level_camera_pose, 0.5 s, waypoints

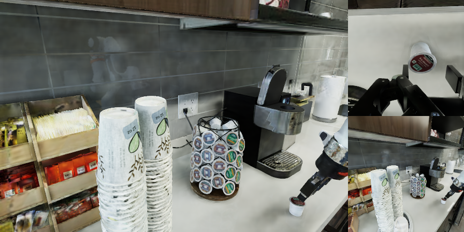R 413 438 531, -18 94 27, -84 0 -55, 57. Camera 528, 0 31 95, 100 1 0
R603610383482594527416500445057

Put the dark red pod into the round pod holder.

R601620386481594528417500444070
